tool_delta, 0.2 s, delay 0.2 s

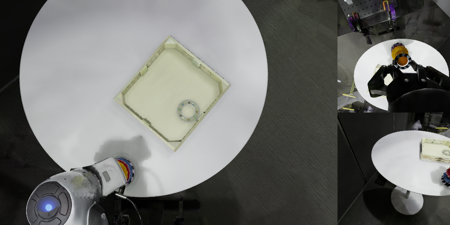R -172 757 -91, 2 100 0, -96 2 29, 61. Camera 963, 0 99 12, 100 0 0

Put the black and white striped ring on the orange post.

R500500537500501500460
